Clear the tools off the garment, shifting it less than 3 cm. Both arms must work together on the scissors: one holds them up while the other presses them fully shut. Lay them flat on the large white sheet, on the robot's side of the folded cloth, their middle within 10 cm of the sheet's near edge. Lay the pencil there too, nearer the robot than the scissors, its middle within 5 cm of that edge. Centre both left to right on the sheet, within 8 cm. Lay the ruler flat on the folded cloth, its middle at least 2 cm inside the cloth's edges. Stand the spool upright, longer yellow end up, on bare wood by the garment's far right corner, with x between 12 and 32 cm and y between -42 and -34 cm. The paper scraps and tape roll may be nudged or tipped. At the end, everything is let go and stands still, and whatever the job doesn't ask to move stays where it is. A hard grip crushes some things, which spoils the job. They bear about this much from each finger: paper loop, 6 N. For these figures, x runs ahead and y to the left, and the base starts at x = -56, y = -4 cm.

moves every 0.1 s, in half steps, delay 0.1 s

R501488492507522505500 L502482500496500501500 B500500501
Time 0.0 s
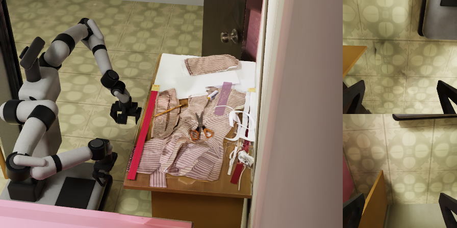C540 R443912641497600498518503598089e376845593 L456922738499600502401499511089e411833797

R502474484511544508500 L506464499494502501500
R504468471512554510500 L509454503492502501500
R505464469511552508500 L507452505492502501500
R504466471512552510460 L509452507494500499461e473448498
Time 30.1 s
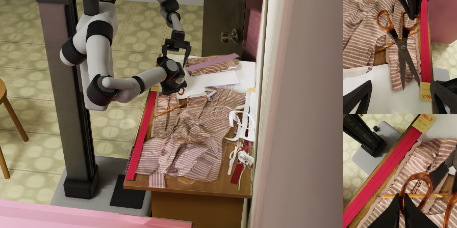C540 R501837684465585540585510552005e454771603 L511830720488560421401486505071e459747803

R502494502 L499500494
R502494502 L499500496
R504496499
R502498500
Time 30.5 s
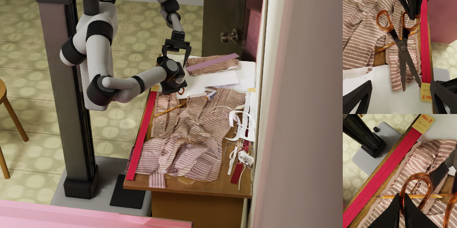C540 R501837684465585541585510552005e454771603 L511831720488560421401486505071e460747802

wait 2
L496506486
L492514475
L487520468
L487520466
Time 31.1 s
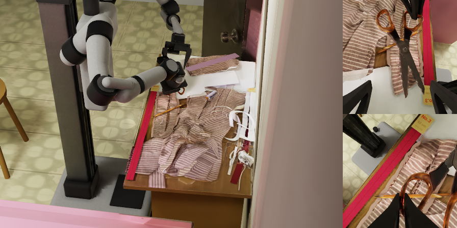C540 R501837684466585541585510552005e454771603 L511832717489560421401488504071e462748802

L487522468
L490520471
L491516477
L491514483
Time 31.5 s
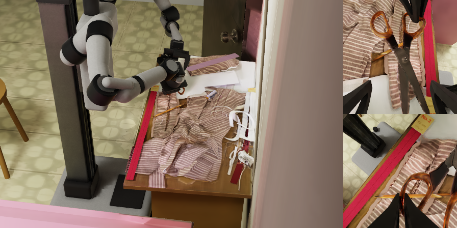C540 R501837684466585541585510552005e454771603 L510836711489560421401487505071e467751801

L495508491500498502460
L495502497500498502460
L496500501500500502460
L496500501500500502470
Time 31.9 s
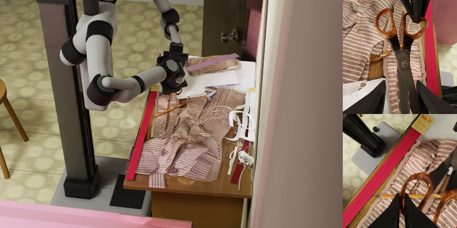C540 R501837684466585541585510552005e454771603 L509838709489560421401487504029e469753801

L496498501500500502486
L498498500500500502493
L498500502500500500493
L498500502500500500493
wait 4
L500498500500500500538
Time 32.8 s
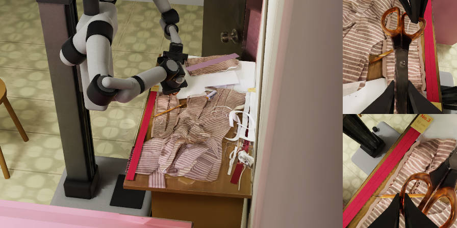C540 R501837684466585541585510552005e454771603 L509838709489560421401487504014e469753801

L500498500500500500538
L502498500500500500527
L502496500500500500508
L502496500
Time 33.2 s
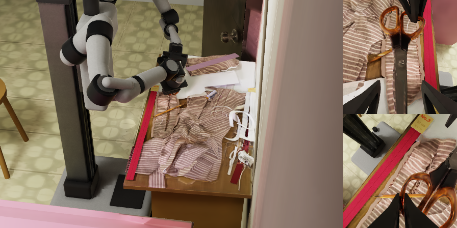C540 R501837684466585541585510552005e454771603 L508838709488560421401487504050e469753801

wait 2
L502482512
L504466524
L510446537
L515438546
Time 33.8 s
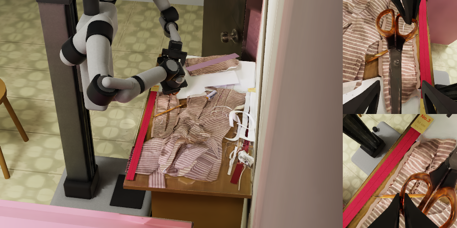C540 R501837684466585541585510552005e454771603 L508835712486560421401485506051e465750801

R503504536503498506496e533504515 L518426556
R507510572503496510496e561526531 L522418566
R510512594503496510496 L553436581507498493500
R510508596505496509496 L579460593512498488500
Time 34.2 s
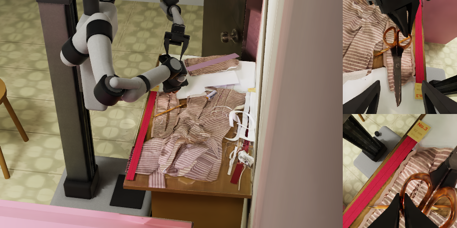C540 R502838693461582541584513553005e461774607 L511821723486561422401486507051e455743803

R508514592504496512496 L594474599514498488500
R505516590502496512496 L589476594515500490500
R500518593504494512496 L590480590515502490500
R500516593504494512496 L587484584515506490500
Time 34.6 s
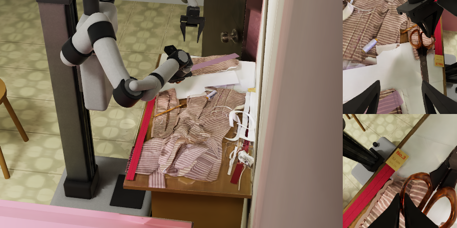C540 R505840711456579543582516555005e474784617 L530815744493569428400493503051e455742802

R502520583502494514496 L587486582515504492500
R499520575502494514496 L587488584515504492500
R498530555501498508496 L549494543507504495500
R496538539 L511504504
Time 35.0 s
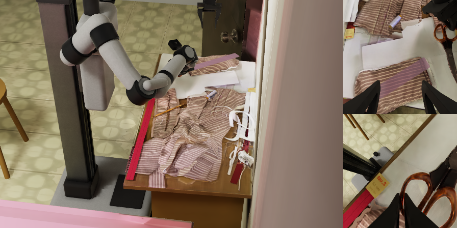C540 R506844727449574543579520558005e483792629 L548810762498577436400501504051e463743802

R497546519 L492508489
R499550508e502512514 L497504494
R496530503e501502508 L497502494
R496512501 L497502496
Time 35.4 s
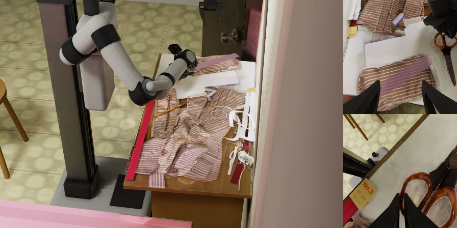C540 R506852730448574542578522558005e484796634 L549811763498577436400501504051e464744801

R499498504
R501498504
hold
hold
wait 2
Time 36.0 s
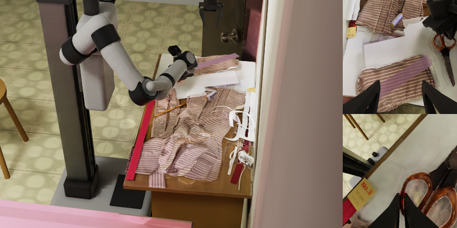C540 R505853730448574542578522558005e484796634 L549811762497577436400500505051e464744801

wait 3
R500502500
R500506500496500501496
R500508498
R500510498494498501496
R501512496
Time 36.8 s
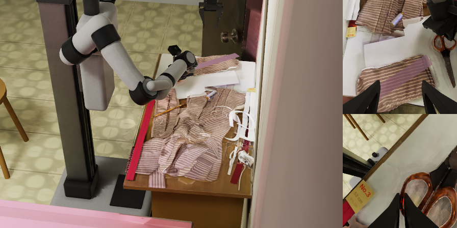C540 R505854731447574542578522558005e484796635 L549811762497577436400500505051e464744801

R501510496
R499508494
R497510494
R497512494
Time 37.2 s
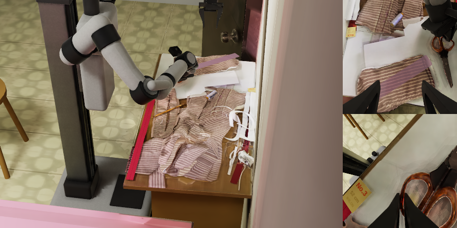C540 R506855731448574541578523558005e485796635 L549811762497577436400500505051e464744801

R497512496
R498512498
R496512499e503494504
R495512497e503494504
